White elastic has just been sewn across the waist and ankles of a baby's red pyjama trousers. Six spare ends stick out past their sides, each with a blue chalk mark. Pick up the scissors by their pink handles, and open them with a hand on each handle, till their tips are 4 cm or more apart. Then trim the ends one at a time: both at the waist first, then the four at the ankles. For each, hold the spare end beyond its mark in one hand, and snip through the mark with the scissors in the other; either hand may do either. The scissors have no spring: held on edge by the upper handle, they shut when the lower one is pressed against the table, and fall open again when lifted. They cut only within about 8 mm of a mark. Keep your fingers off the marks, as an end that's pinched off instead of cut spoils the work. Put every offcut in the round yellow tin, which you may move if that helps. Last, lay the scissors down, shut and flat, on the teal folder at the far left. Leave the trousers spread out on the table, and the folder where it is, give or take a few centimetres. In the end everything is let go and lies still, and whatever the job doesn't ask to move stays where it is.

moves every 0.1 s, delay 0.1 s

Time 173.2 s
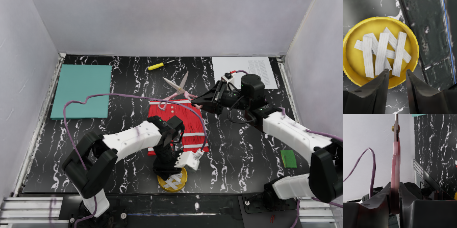C559 R530677373410525537522597489009 L510721322537584461467473410024

R504498485502496503492 L498462497499493498500
R503498488502497502492 L498469496497489497500
R502498491 L500474499495483493500
R502500492 L505477502495479489500
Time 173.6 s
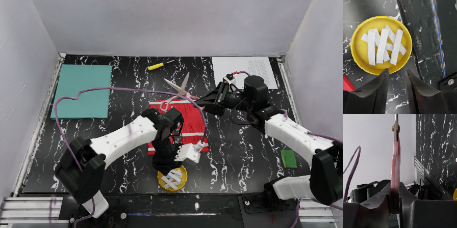C559 R531677371409523535521597491009 L509713322540584464472473408024

R502500492 L509480502494476487500
R502500493 L510484501493476486500
R502500496 L512485502491476485500
L514485504491476484500
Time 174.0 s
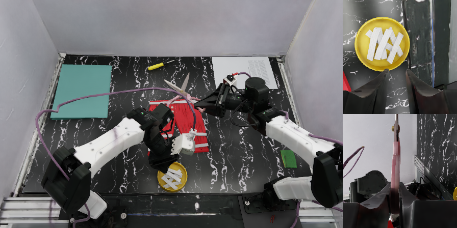C559 R531676369408522534520598492009 L509708323554579471492471405024

L514484505490477483500
R500502500 L514483505490478482500
R500502500 L513481506489479481500
L512481506489479481500
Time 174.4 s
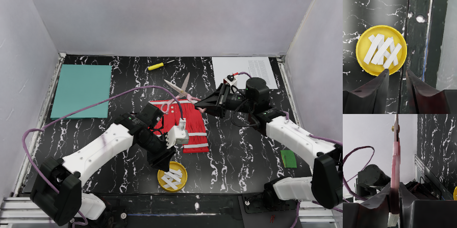C559 R531676369408521534520598492009 L510706325569570480512462408024

L511479506488481480500
L510478505488482480500
L509476505487483479500
L507476504486484478500
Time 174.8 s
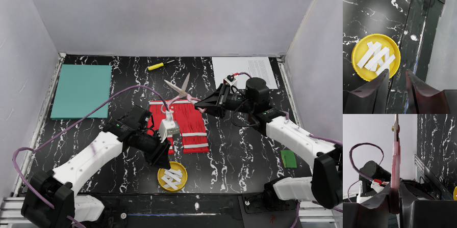C559 R531676369408522534520598492009 L510702327583556491527447419024

L505475503486486478500
L503474503486487478500
L503474509488486479506
L502476514489485480506
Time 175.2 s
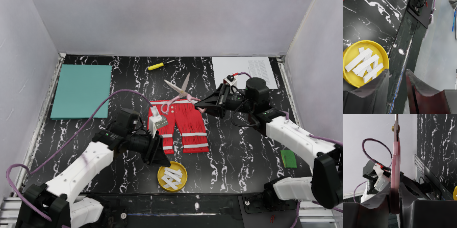C559 R531676369408522534520598492009 L509699328591542499531433433025

L502478523490483482509
L502479530491482483505
L501480534492481484508
L499480535492481484505
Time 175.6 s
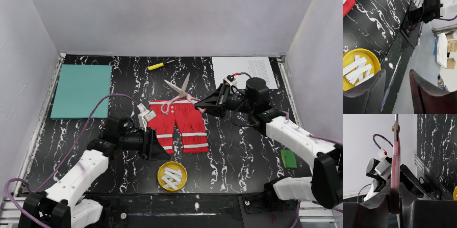C559 R531676369408522534520598492009 L508696334595530513532420450035

L496481535492480484508
L494482535491480484505
L492482534491480483508
L490481532492481482505
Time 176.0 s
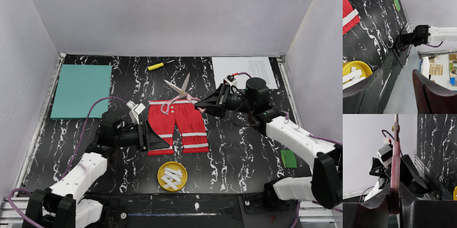C559 R531676369408522534520598492009 L506694343594520528529410468044

L488480530492481481508
L486479527492482480505
L485477524493483479508
L483476522493484479505
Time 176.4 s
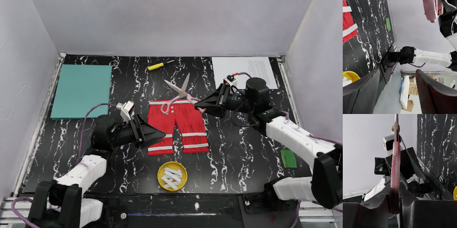C559 R531676369408522534520598492009 L501693350590511542518403487052

L482476518493485478507
L480475516494485477500
L482475513494487477506
L484475512495488478500
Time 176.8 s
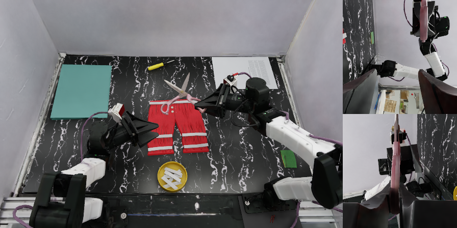C559 R531676369408522534520598492009 L496691355584502554500400503060

L494473515499490482500
L504474517502492486500
L514477521504494491492
L521477522506496494492
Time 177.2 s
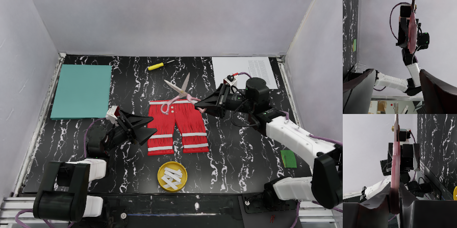C559 R531676369408522534520598492009 L494689359579496562485402513062

L518475522509496496494
L515475521510495497494
L512479518509495498494
L512480515508496498500
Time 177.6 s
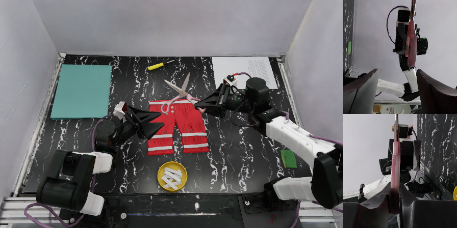C559 R531676369408522534520598492009 L500687364578495562483402514052

L510482513508497498500
L509484512507497499500
L507486511507497499500
L507485510507497499500
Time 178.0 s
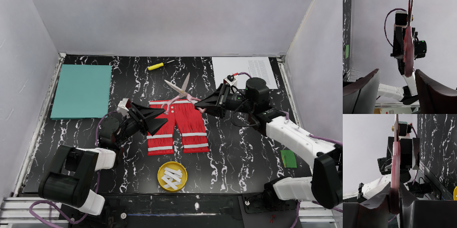C559 R531676369408522534520598492009 L503686366578494562482402513050

L508486510507497499500
L509486510507497499500
L507486509507498499500
L504487507507498499500
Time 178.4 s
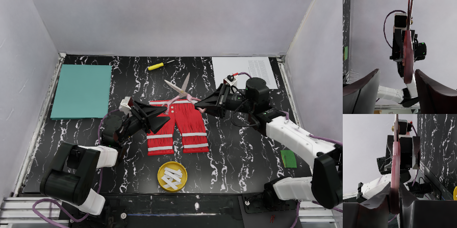C559 R531676369408522534520598492009 L505686368578494563482402513050

L502487506507497499500
L502487504507497499500
L502487504507498499500
L502486503507498499500
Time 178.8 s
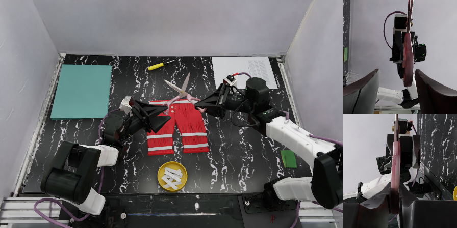C559 R531676369408522534520598492009 L505686369577494563482403512050

L502487503507498499500
L501489502506499500500
L500492501505499500500
L499495500504500500500
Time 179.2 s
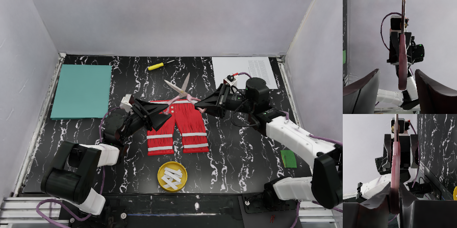C559 R531676369408522534520598492009 L506683370577491564481402509050

L499497499
hold
hold
L500502500
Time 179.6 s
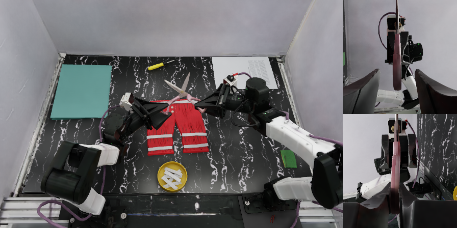C559 R531676369408522534520598492009 L506682370576489564481402505050

L500502500
L500502500
L500502500
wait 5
L501500499499500500490
L501500498499500500490
L500500497499501499482
L499500497499500499489
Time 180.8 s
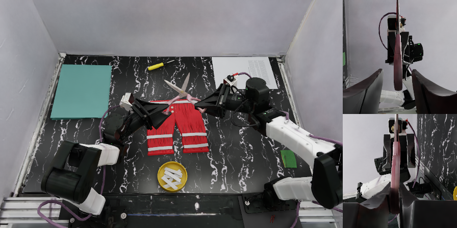C559 R531676369408522534520598492009 L506682370576489564481402505039

L499500497499500499488
L500499496499501499495
L499499497499500499471
L499499497499500499474
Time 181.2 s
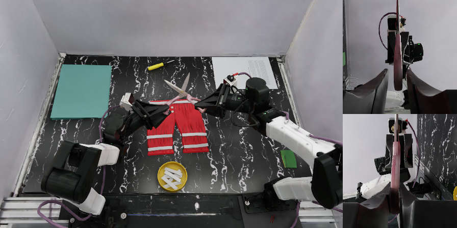C559 R531676369408522534520598492009 L506682370576489564481402505020

L499499497499500499484
L499500497499500499491
L499500497500500499491
L499500497500500500491
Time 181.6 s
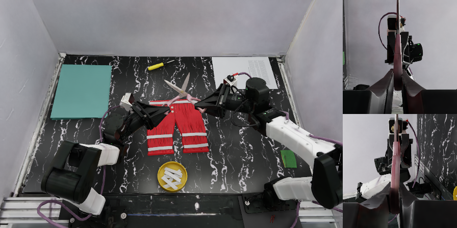C559 R531676369408522534520598492009 L506682370576489564480402506009

R500500500500500500526 L499500497
R500500500500500500526 L499500497
R500500500500500500523 L500500498
L500497500
R506499498 L500496500
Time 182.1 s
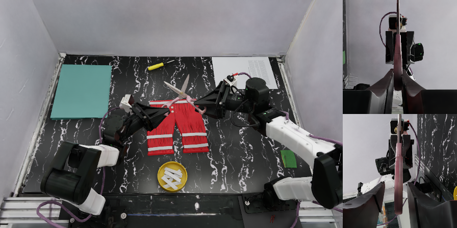C559 R531676369408522534520598492034 L505683369576490564481402507009

R513498496 L500496500
R525495491 L500497500
R535493484 L500498501
R527497482 L498501510502497503491
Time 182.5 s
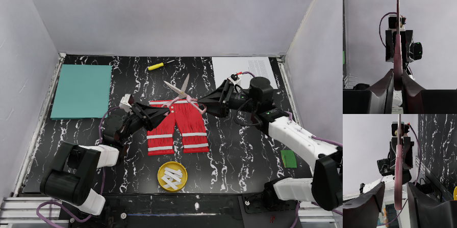C559 R536674370409520536519598492034 L505682369576489564480402507009

R514502484499496499500 L495502518504494507491
R503509487497495498500 L490503530507490512491
R501512491496496498500 L485502541509487516491
R502511493497497498500 L478503549511484519491
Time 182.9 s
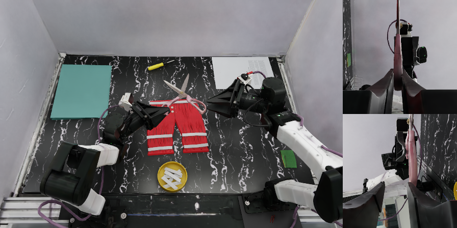C559 R541671367409519537518598494034 L505683372576492565487401504009

R502509494498498498500 L475506552510483522491
R503509495498498498500 L481509539506487517491
R504509495499499498500 L479512538504487518491
R506509496500499497500 L476514538504486520491
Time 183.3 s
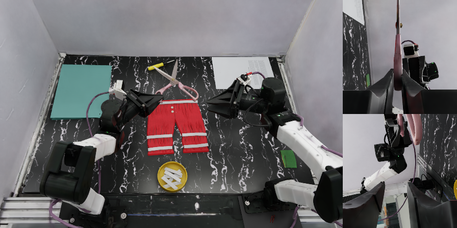C559 R541671367409519536518598493034 L499682383567497574504400492009

R505509496500499497500 L479511533503489516491
R507510496502500495500 L474508536504488518491
R507511497504500493500 L470509537504487520491
R507509497504500494500 L476508531503490517491
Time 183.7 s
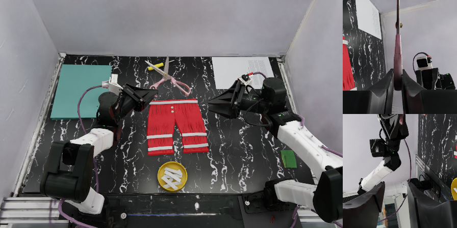C559 R542673367409521536520598493034 L493684391560504580520403490009

R508510500507502492500 L471508532503489519491
R510511504509503489500 L467509532502489521491
R513513508513505486500 L461510535502488524491
R515514511515506483500 L455509536502487527491
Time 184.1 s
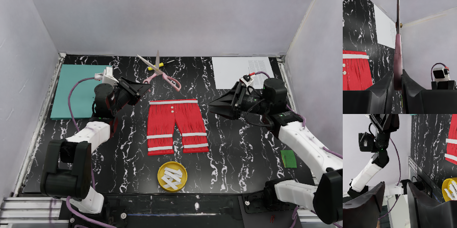C559 R544675368411524539526597498034 L485684398552511585538408489009

R517512514517507481500 L453511532501488528491
R518510516519507479500 L453513528499489529491
R520509517519507478500 L452514524498491529491
R521510517519506477500 L451514522496491530491
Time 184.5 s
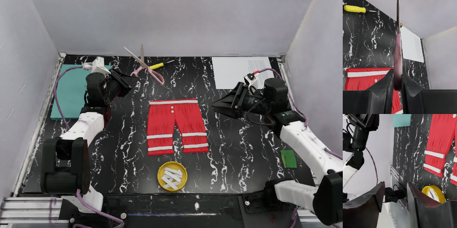C559 R548679371418532548540591509034 L472684406538520590560421492009

R522511517518506476500 L449514519495493530491
R523511516517505475500 L448514516494493530491
R524511515516504474500 L447514512493494530491
R525511515515504473500 L446515509492495529491
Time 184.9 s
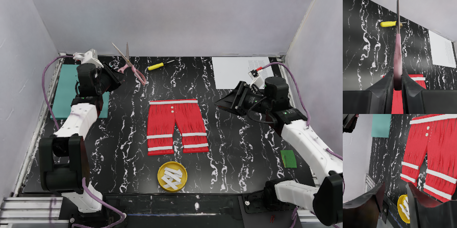C559 R553683376428540557558579519034 L458686411525531592580439499009

R526511513514503473500 L446514505490496529491
R526513512512502472500 L445513503489497529491
R520509508509501479500 L460512501491498522491
R520509508508500479500 L460511498490499521491
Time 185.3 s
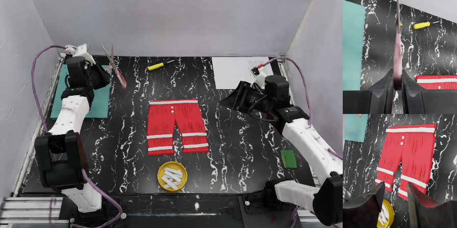C559 R559686379439547564575561526034 L443687412512543589592462506009

R521510508507500477500 L458512496488500522491
R518508506505500481500 L464509498490500517491
R520508507505499479500 L458508496489500519491
R522510506505499477500 L457510491487501520491
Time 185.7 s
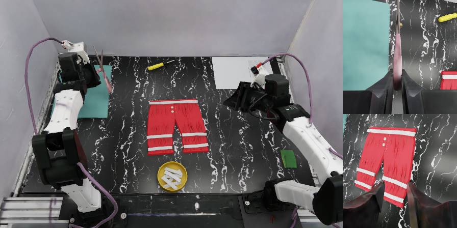C559 R563688381448552568584546529034 L434689411504552585598479508009

R518509504504499481500 L466509493489501516491
R519509504504499480500 L464508491488502517491
R519508504503498481500 L467509489488503516491
R518507503502498481500 L468508490488503516491
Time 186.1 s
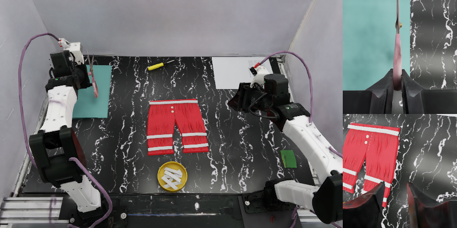C559 R568690383457557570590531531034 L424690408497560580600495507009

R517506503502498482500 L470508490489503514491
R516506502501498483500 L474508491489503512491
R514505502501498485500 L478507492490503510491
R512504502500498487500 L480506494491502509491
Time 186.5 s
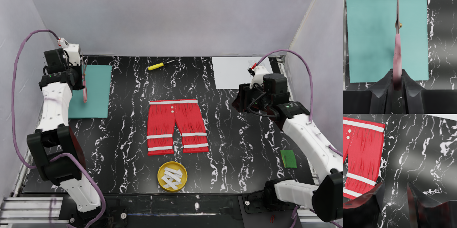C559 R572692384464561571593518532034 L418690405492566574600508503009

R510503501500498488500 L482506494492501507491
R507501500500498491500 L486505496494500505491
R507501500500498492500 L486505497495500505491
R506501500500498492500 L486505497495500505491
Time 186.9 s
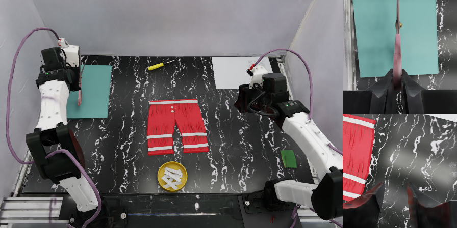C559 R575693384469563571594510533034 L415691403490570571599514500009

R507501500500498491500 L484504497495500505491
R506501501500498492500 L485503498495500504491
R505500500500498493500 L487503499496500503491
R503499500500498495500 L490503501497499502491
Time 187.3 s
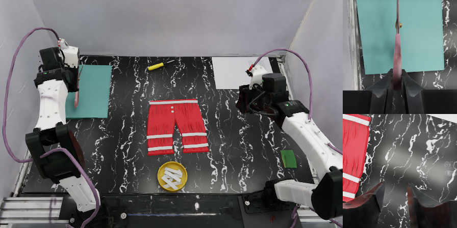C559 R576694385471564571594505533034 L413691402489572569598517498009

R502499500500499496500 L492504501
R501498500500499497500 L493503502
R501498500499499497500 L493503502
L494503502
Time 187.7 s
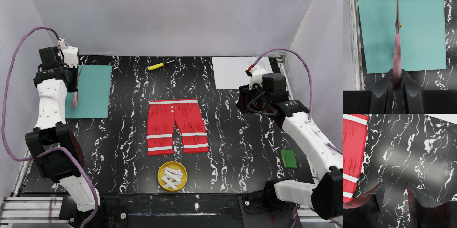C559 R577694385472565571594504534034 L412691402488572568598518498009

L495502500
R500502498 L498500499
R500502498 L499499500
hold
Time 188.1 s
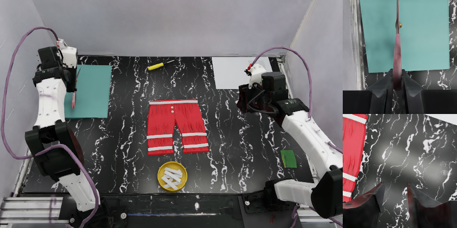C559 R577693385473566570594502534034 L410692402487573567598519499009

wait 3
L501510504502501501491
L502521507504502502491
L502535511507502503491
L504546512508502504491
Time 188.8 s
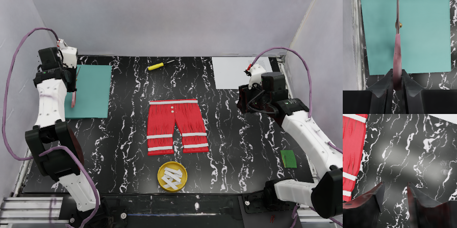C559 R577694385473566570594502535034 L410695402486572568598520499009

L504533512508502504491
L503528517511502505491
L503532517511502505491
L505531514509502504491
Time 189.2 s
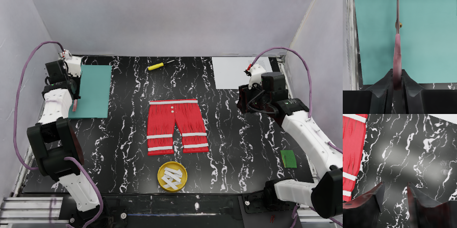C559 R577694385473566570594502535034 L409707405484566573597523500009

L505532513507503504491
L505529512507502503491
L505524510507502503491
L505522508505502502491
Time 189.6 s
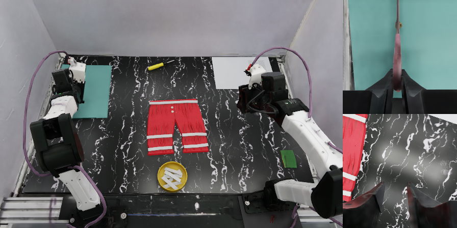C559 R577694385473566570594502535034 L409715407483563576597526500009

L506518506503502503491
L507516504502501503491
L509515502502501509491
L511516500501501514491
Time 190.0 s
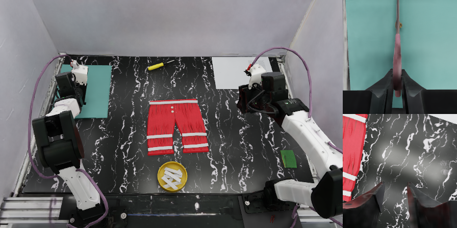C559 R577694385473566570594502535034 L409718409481560578596529500009

L512515499500501520491
L511514498500500523491
L509512497500499526491
L506510496501499527491
